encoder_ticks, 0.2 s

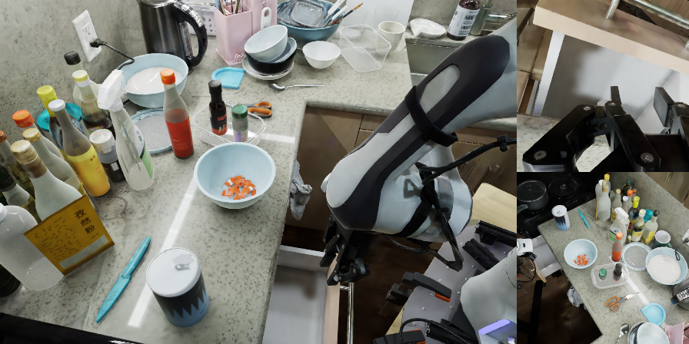R joints 61 -6 -26 -168 85 170 -98, 280 163 28, 8 31 -95, -78 61 13, 38. Camera 178 492 666, 44 -50 -74, -75 -66 0
2747,1980,1748,131,3011,3983,929,38

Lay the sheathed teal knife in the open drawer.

2663,1938,1742,164,2652,3939,1036,48
